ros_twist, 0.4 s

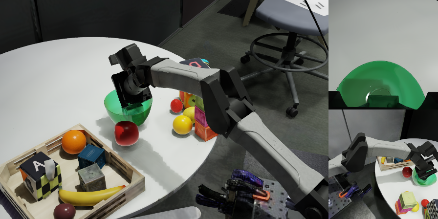R 564 -344 72, 49 -52 -70, -71 -70 3, 44. Camera 165 562 822, 24 -75 -62, -95 -30 0

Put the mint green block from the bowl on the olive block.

twist: {linear: {x: -0.034, y: 0.013, z: 0.136}, angular: {x: -0.02, y: -0.03, z: 0.02}}
gripper: {position: 0.030}
